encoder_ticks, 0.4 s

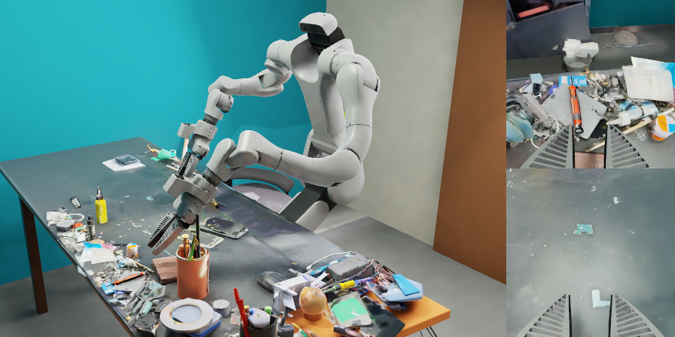R joints -123 -44 40 -142 98 -59 -47, 185 -382 55, 50 -5 -86, -11 -99 -1, 44. L joints 46 27 24 -103 -73 62 46, 524 127 87, 67 -14 -72, -15 -99 5, 36. Base. Camera 1066 1444 830, -52 -78 -34, -83 55 0
650,1546,2505,431,3158,1374,1514,44,2569,2358,2319,877,1214,2749,2570,36,0,0,2048

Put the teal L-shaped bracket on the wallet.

635,1524,2512,437,3169,1391,1513,45,2569,2358,2319,877,1214,2749,2570,36,0,0,2048
